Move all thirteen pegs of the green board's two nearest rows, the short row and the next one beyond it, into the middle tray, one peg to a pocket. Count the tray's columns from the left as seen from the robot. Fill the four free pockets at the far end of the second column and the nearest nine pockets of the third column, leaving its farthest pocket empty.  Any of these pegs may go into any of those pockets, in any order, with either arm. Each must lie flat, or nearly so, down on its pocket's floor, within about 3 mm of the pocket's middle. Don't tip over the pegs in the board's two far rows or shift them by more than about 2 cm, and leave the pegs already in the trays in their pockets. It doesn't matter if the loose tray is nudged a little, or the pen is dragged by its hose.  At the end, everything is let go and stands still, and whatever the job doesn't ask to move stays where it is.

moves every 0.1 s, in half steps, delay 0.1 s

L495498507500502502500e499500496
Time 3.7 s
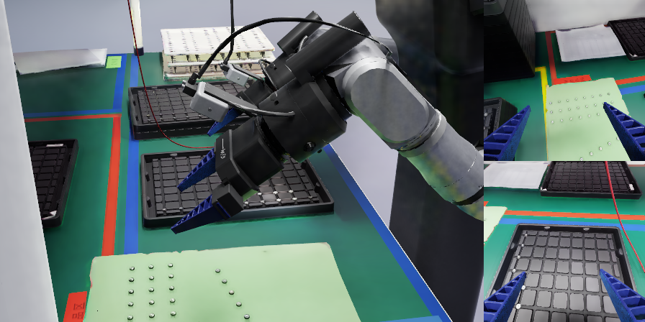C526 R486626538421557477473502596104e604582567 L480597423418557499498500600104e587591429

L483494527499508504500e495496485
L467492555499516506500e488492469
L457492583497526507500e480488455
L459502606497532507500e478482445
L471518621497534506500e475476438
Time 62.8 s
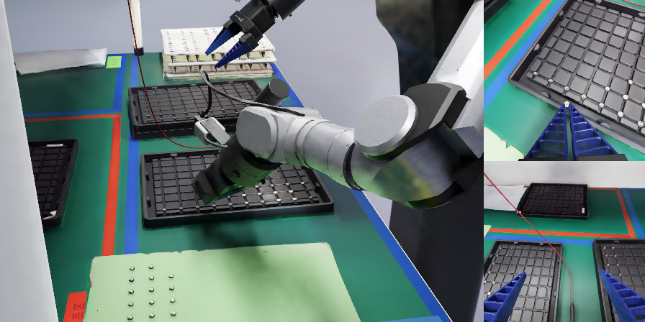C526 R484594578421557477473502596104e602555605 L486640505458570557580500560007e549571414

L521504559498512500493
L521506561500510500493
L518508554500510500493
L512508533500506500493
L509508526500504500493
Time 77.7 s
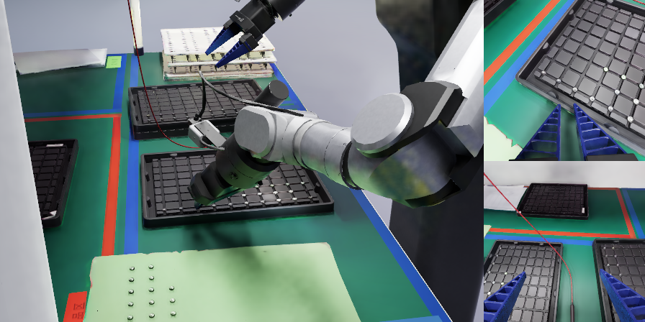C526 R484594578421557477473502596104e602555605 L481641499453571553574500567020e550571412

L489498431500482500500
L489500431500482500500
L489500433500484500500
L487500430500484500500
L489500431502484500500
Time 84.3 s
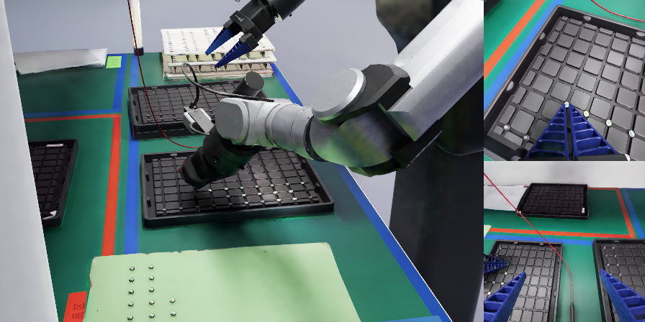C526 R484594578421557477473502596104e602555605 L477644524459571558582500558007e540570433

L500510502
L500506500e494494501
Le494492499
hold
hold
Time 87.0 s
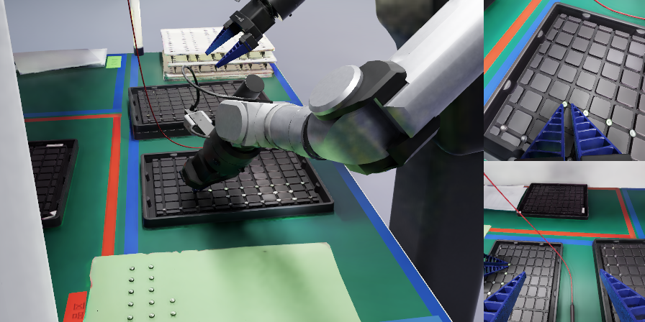C526 R484594578421557477473502596104e602555605 L478644523460571558582500557013e540569431

L492482446500492500508
L498484438502490500508
L495490432500488500505
L498492435500488500500
L495492434500486502500
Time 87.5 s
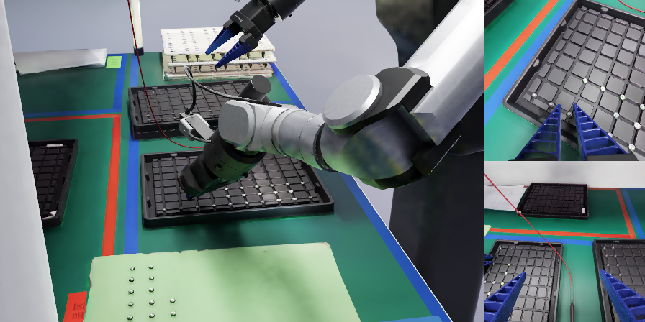C526 R484594578421557477473502596104e602555605 L477641507455571554577500564020e543569419

L497494430500486500500
L497494432502486500500
L495496430500484500500
L497498432500484500500
L495498432500484502500
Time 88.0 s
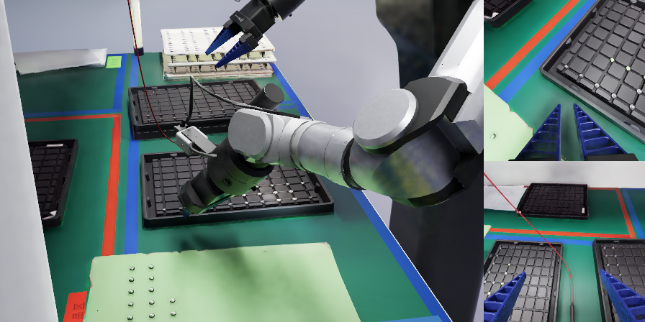C526 R484594578421557477473502596104e602555605 L476640490448571548567500574020e550569408

L495500430500482500500
L497500430500482500500
L495500430500484500500
L497504430500484500500
L495502432500484502500
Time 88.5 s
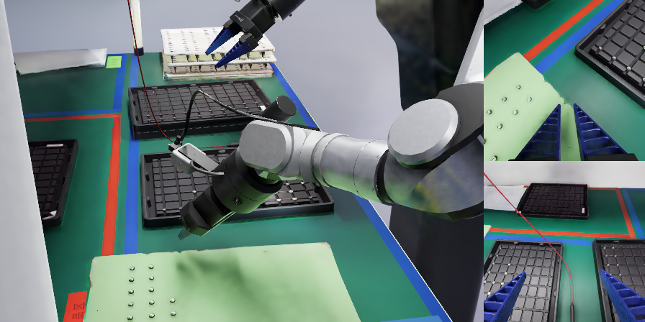C526 R484594578421557477473502596104e602555605 L475641472441571539555500583020e558568400

L497504432500486500500
L495506432502486500500
L495506430502486500500
L496512428500488500500
L494512436498490500500
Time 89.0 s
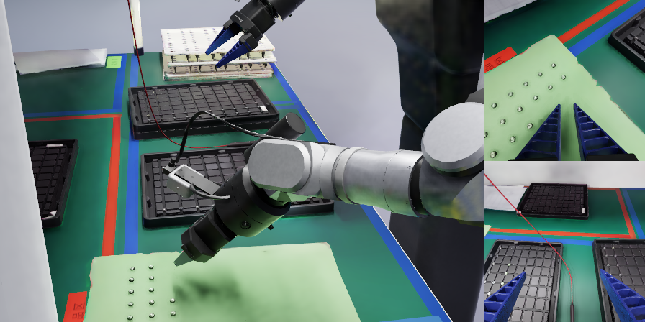C526 R484594578421557477473502596104e602555605 L475643455437570533545499589020e564566394

L497510455498492500500
L497510465500494500500
L496510467
L497512465500496502500
L499510473
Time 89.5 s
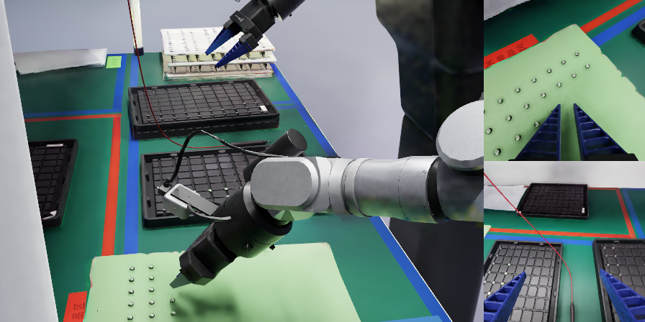C526 R484594578421557477473502596104e602555605 L474645447435570530542500591020e566565392

L498510479
L495508483
L499510485
L498508487
L498510489
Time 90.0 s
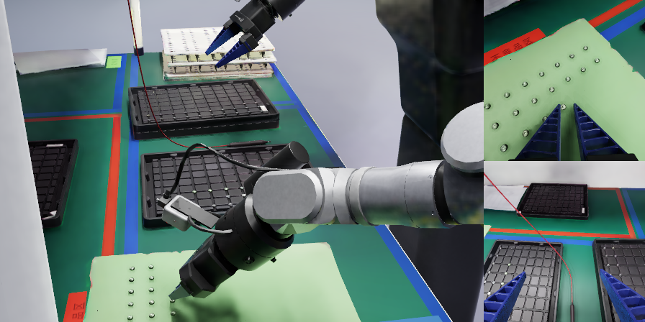C526 R484594578421557477473502596104e602555605 L474648444435570529541500591020e567565392

L499512494
L498510498
L500504500
L499502496
hold
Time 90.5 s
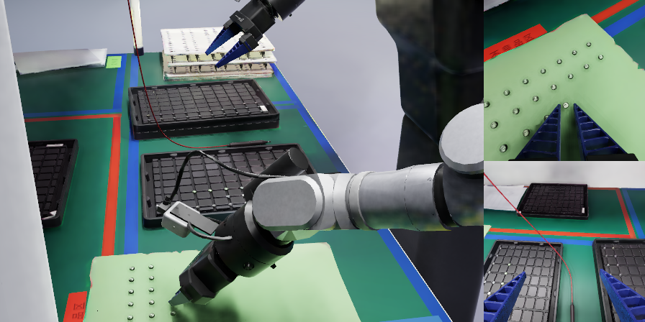C526 R484594578421557477473502596104e602555605 L474650443435570529541500591020e567566392

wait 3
L498500500500498500480
L500500500500498500480
L500500500500500500492
L500500500500500500493
L500500500500500500493
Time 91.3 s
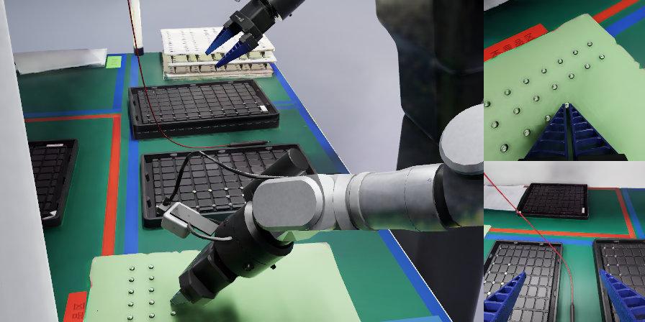C526 R484594578421557477473502596104e602555605 L474650443435570529540500591007e567566392

L500500500500500500493
L500494500
L500488502
L499478516
L496472530500504500493
L494472552500508500493
